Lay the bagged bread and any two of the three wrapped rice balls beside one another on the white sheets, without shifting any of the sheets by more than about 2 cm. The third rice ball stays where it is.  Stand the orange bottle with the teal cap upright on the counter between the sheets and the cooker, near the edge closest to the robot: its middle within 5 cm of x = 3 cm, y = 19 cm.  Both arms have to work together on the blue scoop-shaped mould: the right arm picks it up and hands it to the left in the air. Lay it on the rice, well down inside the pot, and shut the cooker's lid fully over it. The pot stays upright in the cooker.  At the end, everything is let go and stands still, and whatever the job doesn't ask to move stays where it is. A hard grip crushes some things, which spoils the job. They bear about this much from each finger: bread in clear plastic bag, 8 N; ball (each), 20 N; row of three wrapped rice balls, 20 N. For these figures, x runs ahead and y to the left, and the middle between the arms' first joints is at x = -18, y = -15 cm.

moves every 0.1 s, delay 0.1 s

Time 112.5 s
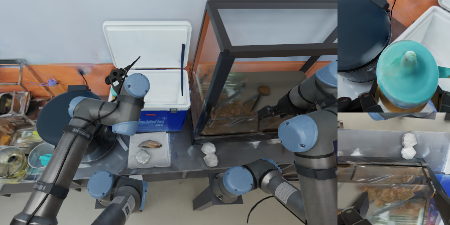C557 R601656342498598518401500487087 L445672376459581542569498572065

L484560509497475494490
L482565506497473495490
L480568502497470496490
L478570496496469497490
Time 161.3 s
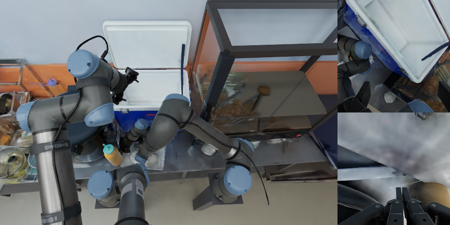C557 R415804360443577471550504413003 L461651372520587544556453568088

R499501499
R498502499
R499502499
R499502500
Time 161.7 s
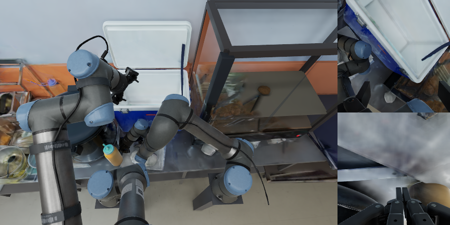C557 R415805359443577471550505413003 L461651372520587544556453568088

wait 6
R500501500
R500502500
hold
R500502500
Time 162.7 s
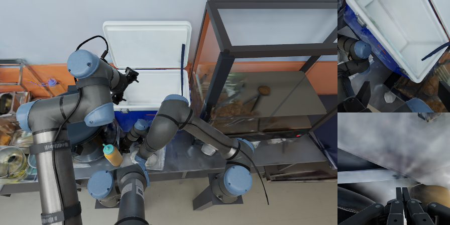C557 R415806359443577471550505413003 L461651372520587544556453568088

R501502500
hold
R501501500
R501502500
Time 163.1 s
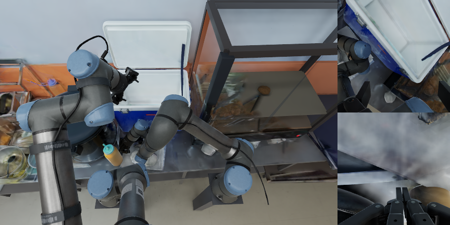C557 R415806359442577471550505413003 L461651372520587544556453568088

R501502500
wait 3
R500501500
hold
hold
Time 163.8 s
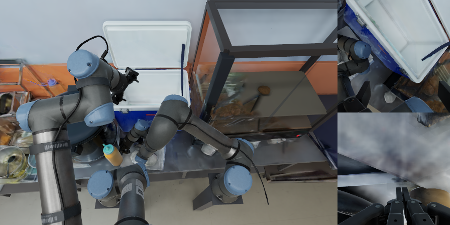C557 R415807359443577471550505413003 L461651372520587544556453568088

hold
hold
hold
R500501500
hold
hold
hold
hold
hold
hold
R500501500
hold
hold
hold
hold
R500501500
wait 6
R500501500
hold
hold
hold
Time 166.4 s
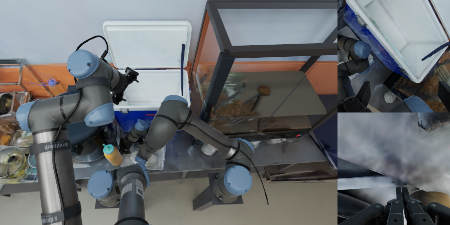C557 R415808359443577471550505413003 L461651372520587544556453568088

hold
hold
R500501500
hold
hold
hold
hold
hold
R500501500
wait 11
R500501500
hold
hold
hold
hold
hold
hold
hold
hold
R500501500
hold
hold
hold
hold
hold
hold
hold
hold
hold
R500501500
R500500500
hold
hold
hold
hold
hold
R502500500
R503500500
R504499500
R504500500
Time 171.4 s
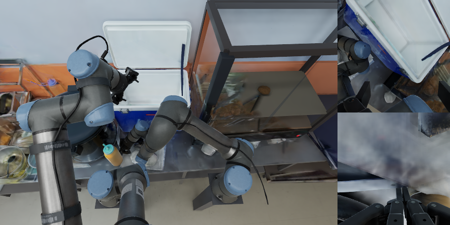C557 R415809359442576471550505413003 L461651372520587544556453568088

R504500500
R504500500
R504500500
R504499500
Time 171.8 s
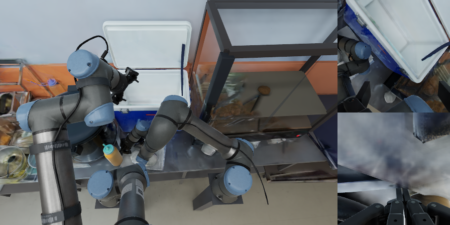C557 R416809359442576471550505413003 L461651372520587544556453568088

R504500500
R504500500
R503500500
R503500500
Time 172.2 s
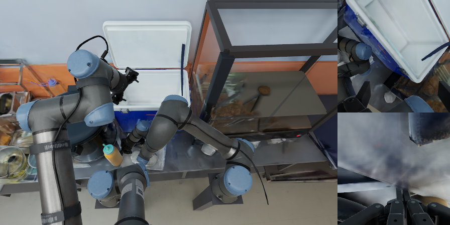C557 R417809359442576471550505413003 L461651372520587544556453568088

R503499500
R503499501
R503500501
R503500501
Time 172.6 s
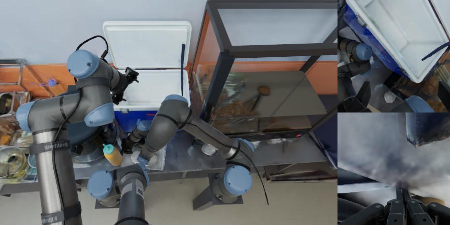C557 R418809360442576471550505413003 L461651372520587544556453568088

R502499500
R503499500
R503500500
R503500500
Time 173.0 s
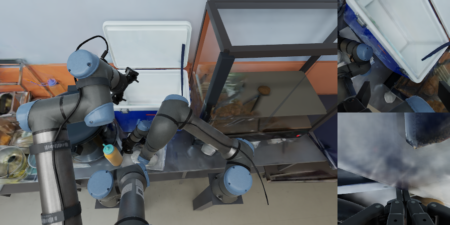C557 R419809360442576471550505413003 L461651372520587544556453568088

R503500500
R503499500
R503499500
hold
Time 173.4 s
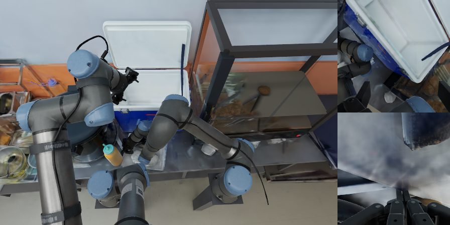C557 R420809359442576471550505413003 L461651372520587544556453568088

hold
hold
hold
hold
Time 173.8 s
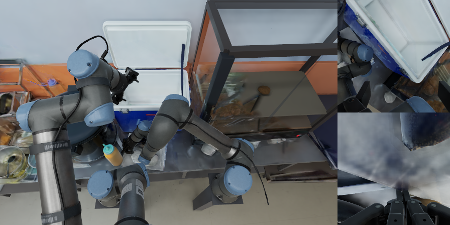C557 R420809359442577471550505413003 L461651372520587544556453568088

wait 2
R502499500
R503499500
R504499500
R504499500
R504499500
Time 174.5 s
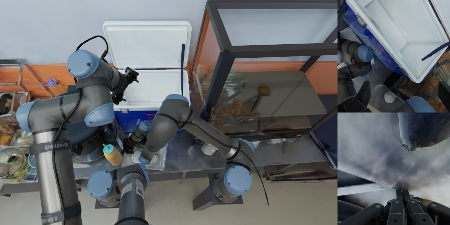C557 R421809359443577471550505413003 L461651372520587544556453568088

R504499499
R504499499
R504499499
R503499500
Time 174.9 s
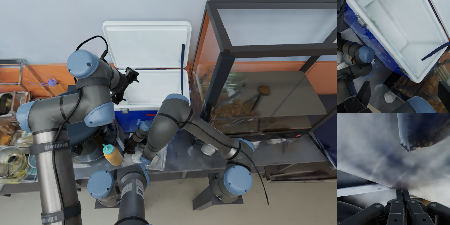C557 R422809359443577471550505413003 L461651372520587544556453568088

R503499500
R503499500
R503499500
R502499500
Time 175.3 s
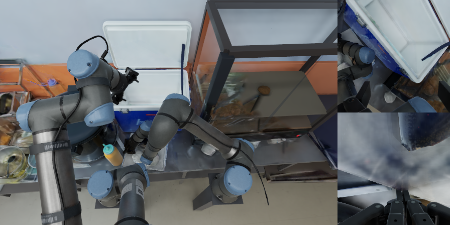C557 R423809359443577471550505413003 L461651372520587544556453568088

R502499500
R503499500
R503499499
R503499499
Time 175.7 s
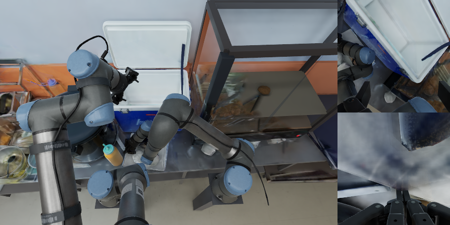C557 R424809359442577471550505413003 L461651372520587544556453568088

R503499499
R503499500
R503499500
R503499500
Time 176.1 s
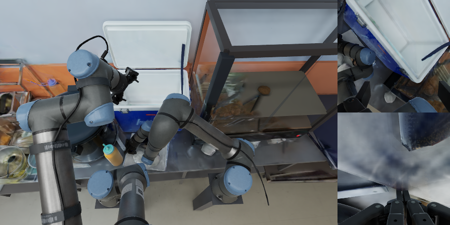C557 R425809359442577471550505413003 L461651372520587544556453568088

hold
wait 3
R501499500
R503499499
R504499499
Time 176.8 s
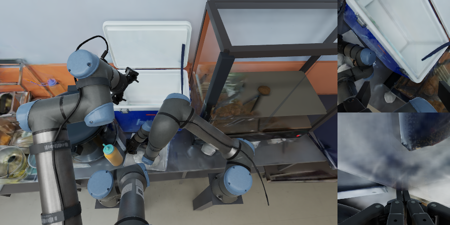C557 R426809359442577471550505413003 L461651372520587544556453568088

R505499499
R503499500
hold
R498498500
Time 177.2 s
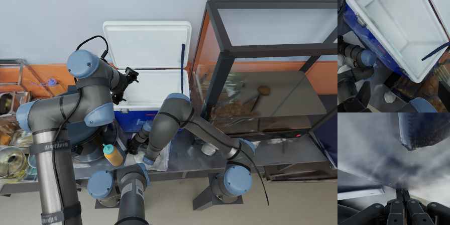C557 R427809358442577471550505413003 L461651372520587544556453568088

R496497500
R495491500
R495485499
R501466495
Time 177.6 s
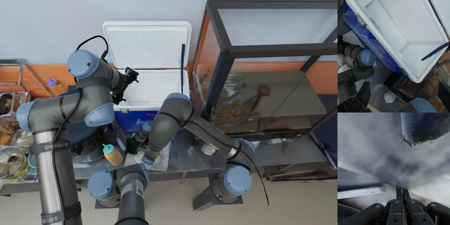C557 R426808358443577471550504413003 L461651372520587544556453568088

R507452491
R519445486
R528450482
R521470487
